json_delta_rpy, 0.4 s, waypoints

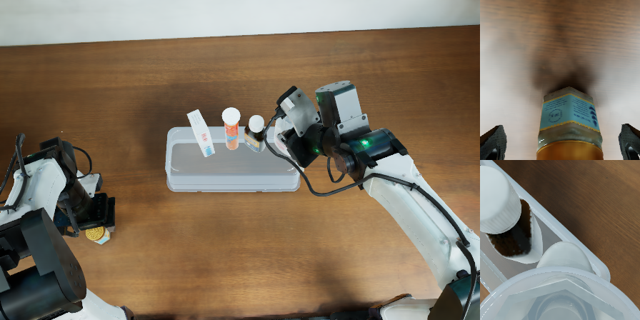R 379 -80 173, 48 41 -77, 66 -75 0, 35. L 237 345 39, -25 -2 -97, 11 -99 0, 73. Camera 42 34 909, 36 -2 -93, -5 -100 0

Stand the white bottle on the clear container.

{"right": {"position": {"x": -0.1, "y": 0.0, "z": -7.1}, "rotation": {"roll": 0.0, "pitch": 0.7, "yaw": -0.1}, "grip": 0.46}, "left": {"position": {"x": -11.3, "y": -4.5, "z": -11.0}, "rotation": {"roll": -0.9, "pitch": 0.9, "yaw": -1.6}, "grip": 0.64}}
